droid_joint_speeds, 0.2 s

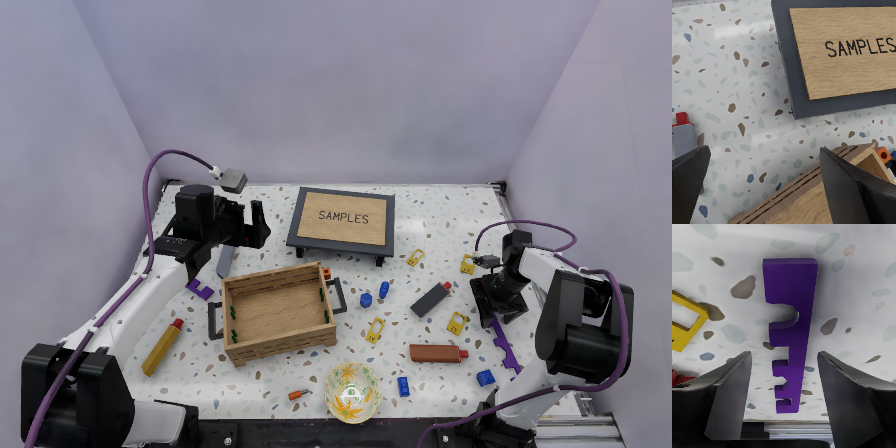R joints -16 99 58 -46 0 -26, 255 -395 26, 5 -2 -100, 15 -99 3, 54. L joints -10 80 61 -11 11 -2, 406 200 214, 80 -34 -50, -31 -94 13, 86. Camera -110 21 871, 62 -2 -78, -2 -100 2

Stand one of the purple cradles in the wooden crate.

[0.00, 0.10, 0.03, 0.00, 0.00, 0.00, 0.37, 0.00, 0.00, 0.00, 0.00, 0.00, 0.00, 0.00]
